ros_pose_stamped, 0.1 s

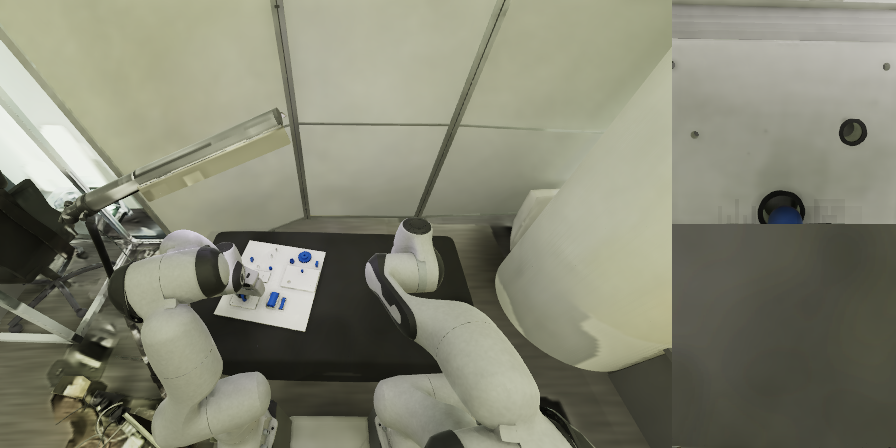R 332 -240 307, 1 0 -100, 2 -100 0, 78. L 434 337 43, -15 -3 -99, -21 -98 6, 16. Camera -121 -32 1116, 66 -2 -75, -3 -100 0
right_pose: {position: {x: 0.3318, y: -0.2397, z: 0.3066}, orientation: {x: 1.000, y: 0.009, z: 0.006, w: 0.000}}
right_gripper: {position: 0.0776}
left_pose: {position: {x: 0.4343, y: 0.3372, z: 0.0428}, orientation: {x: 0.991, y: -0.107, z: -0.073, w: 0.023}}
left_gripper: {position: 0.0156}

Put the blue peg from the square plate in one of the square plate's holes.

right_gripper: {position: 0.0780}
left_pose: {position: {x: 0.4418, y: 0.3381, z: 0.0391}, orientation: {x: 0.991, y: -0.106, z: -0.074, w: 0.024}}
left_gripper: {position: 0.0000}
